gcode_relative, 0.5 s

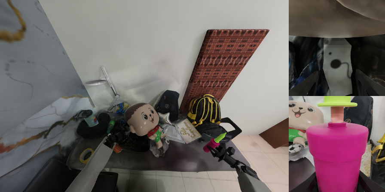R 427 -466 163, 79 61 0, 61 -79 0, 46. L 551 234 132, 67 -37 -64, -68 -65 -33, 55. Base. Camera 153 60 878, 79 1 -61, 0 -100 0

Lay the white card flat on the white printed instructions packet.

T1 G91 G1 X0.0 Y0.0 Z0.0 A0.0 B0.0 C0.0 S32.2
T2 G91 G1 X-4.1 Y0.2 Z-0.4 A0.4 B-0.4 C0.2 S50.3
